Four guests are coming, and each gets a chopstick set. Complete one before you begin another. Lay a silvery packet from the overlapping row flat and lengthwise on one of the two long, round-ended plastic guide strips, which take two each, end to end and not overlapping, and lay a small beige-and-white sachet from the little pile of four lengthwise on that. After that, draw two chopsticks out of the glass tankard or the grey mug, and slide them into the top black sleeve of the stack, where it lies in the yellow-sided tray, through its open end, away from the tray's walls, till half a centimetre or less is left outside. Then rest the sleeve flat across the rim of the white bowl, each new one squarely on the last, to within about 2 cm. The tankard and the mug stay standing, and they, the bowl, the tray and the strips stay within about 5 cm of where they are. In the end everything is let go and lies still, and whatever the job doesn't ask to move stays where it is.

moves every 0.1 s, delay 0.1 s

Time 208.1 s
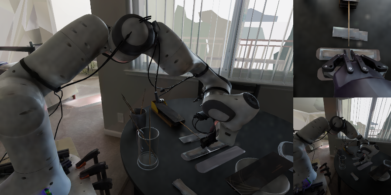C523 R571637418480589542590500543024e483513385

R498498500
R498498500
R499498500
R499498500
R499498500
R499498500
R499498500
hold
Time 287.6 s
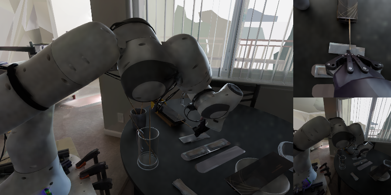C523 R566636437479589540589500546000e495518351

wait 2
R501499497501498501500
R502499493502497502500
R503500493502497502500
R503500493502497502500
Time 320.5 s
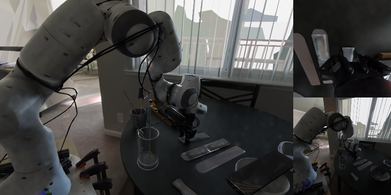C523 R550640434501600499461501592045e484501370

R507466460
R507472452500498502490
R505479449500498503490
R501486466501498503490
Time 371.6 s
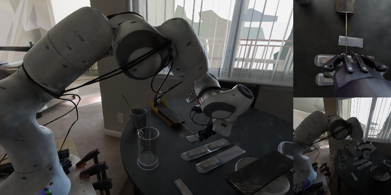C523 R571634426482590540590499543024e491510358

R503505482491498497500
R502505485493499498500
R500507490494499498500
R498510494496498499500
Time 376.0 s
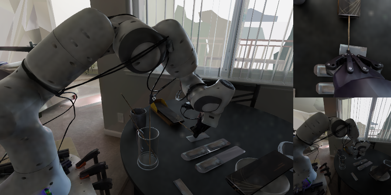C523 R564637438482594530589502546000e490511368

R499499498500501497500
R500499496500501497500
R499499496
R499499496
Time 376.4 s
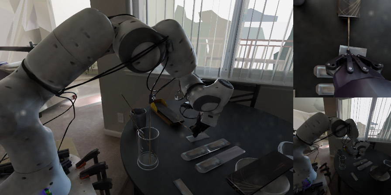C523 R564637438483594529589502545000e489511368

R498498496
R497497497
R497496497
R498496498
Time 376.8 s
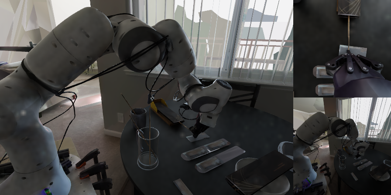C523 R564638438485594529589500545000e489510368

R499497498
hold
hold
hold
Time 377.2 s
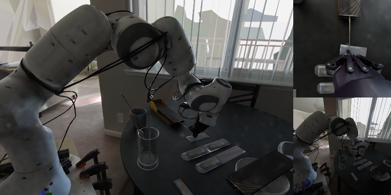C523 R564637437486595529589500545000e488508368

R500502502
R501501502
R501501503
R501501503
R501501503
R501501502
R501501502
R501501502
R501501502
R501501502
R501501501
R502501501
R502501501
R502501501
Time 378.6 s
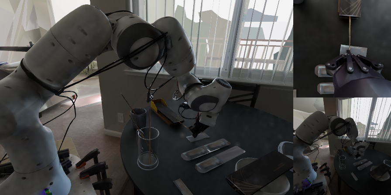C523 R564637437485594529589500545000e488509368

hold
hold
hold
hold
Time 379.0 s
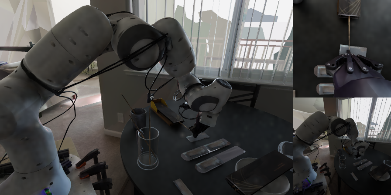C523 R564637438486594530589500545000e489509368

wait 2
R499500501499498500500
R498500503498496500500
R496500507496497499500
R494500510494498498500
R492500513492499497500
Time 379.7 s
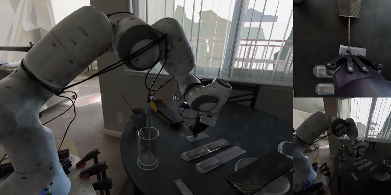C523 R564637439485595529588499547000e489509369

R492500513491500496500
R493499512490501496500
R494498511490502495500
R496496509490502495500
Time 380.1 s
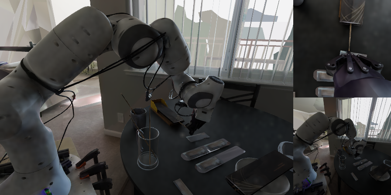C523 R560638444486596524587500549000e487509374

R497495506490502494500
R498494504491502495500
R498494502492502495500
R499494502493502495500
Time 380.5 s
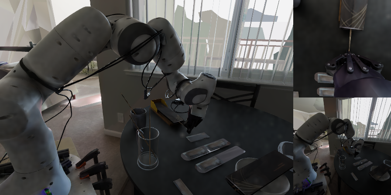C523 R558638448489598518587501549000e485509379

R499494501494502496500
R500494500494502496500
R500494500494503496500
R501494498495503496500
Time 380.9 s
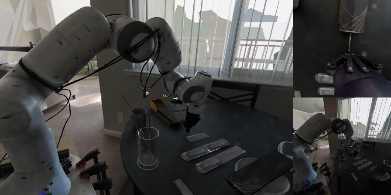C523 R557638450491599514587501549000e484509381

R501494497496502497500
R501494496496502497500
R502494494497502497500
R502494494497502497500
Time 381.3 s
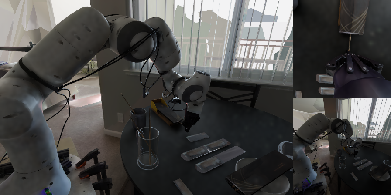C523 R557638451492599513587501549000e483509382

R502494495497502497500
R500494496497502498500
R498496497
R497498498
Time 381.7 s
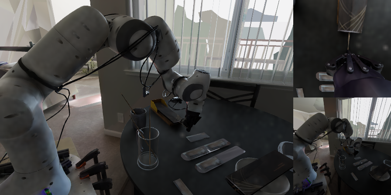C523 R558637450494599511588500548000e482508383

R497500497
R498501497
R499501498
hold
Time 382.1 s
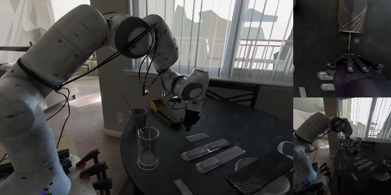C523 R558637450494599510588500547000e481507383

hold
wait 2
R499500502502501500500
R497500504502502501500
R495500508500502500500
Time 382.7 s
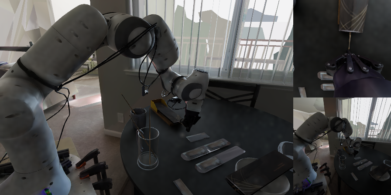C523 R558637450495599510588500547000e481507383

R493499512498502499500
R492499515496501498500
R491499517495501497500
R492499516494501497500
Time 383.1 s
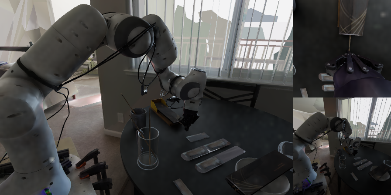C523 R556637452496600509589500546000e480507385

R494500515493501497500
R496500514493501497500
R497499514494501498500
R497499514495501499500
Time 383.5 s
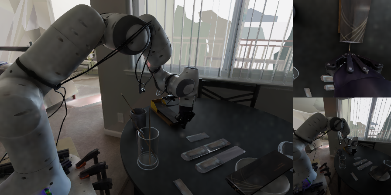C523 R553637457500600504589499545000e477507390

R497500512496501500500
R499501509497501501500
R499502508
R500502508
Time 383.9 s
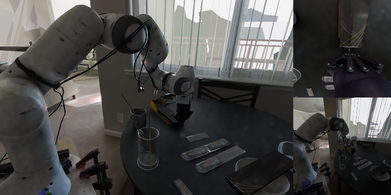C523 R551636460501600502590498544000e476507392

R500503509
R499503509
R499504509
R500505507
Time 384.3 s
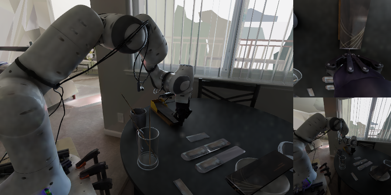C523 R550635462501600502590498544000e475507393

R502505505
R503505504
R503505503
R503505503
R503505503
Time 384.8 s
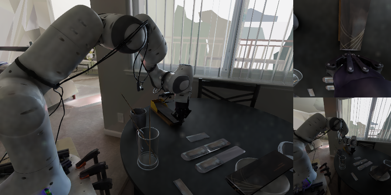C523 R549635463501600501590499544000e475507393

R504505504
R504504504
R503502503
R502501502
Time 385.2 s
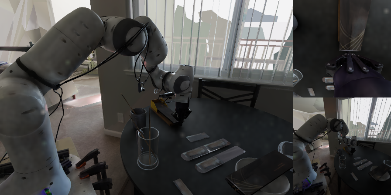C523 R550637463500600500590500544000e475509394

hold
hold
R499498499
R499499499
